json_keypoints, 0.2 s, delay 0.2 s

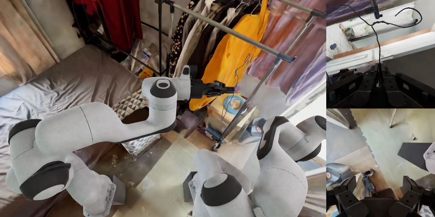R 102 -605 404, -1 5 -100, -39 92 5, 85. L 254 -319 736, -6 -100 0, -27 2 96, 4. Camera -148 -43 1296, 50 -3 -86, -4 -100 1
{"right": {"points": [103.2, -611.4, 524.3, 122.3, -653.5, 401.8, 81.2, -557.1, 407.2]}, "left": {"points": [261.0, -199.4, 735.8, 250.2, -318.9, 747.9, 256.8, -319.4, 724.8]}}

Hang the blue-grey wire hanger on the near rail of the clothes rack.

{"right": {"points": [105.2, -609.5, 525.7, 125.5, -651.4, 403.3, 83.8, -555.2, 408.5]}, "left": {"points": [296.1, -254.3, 725.5, 287.2, -373.8, 737.4, 293.1, -374.4, 718.3]}}
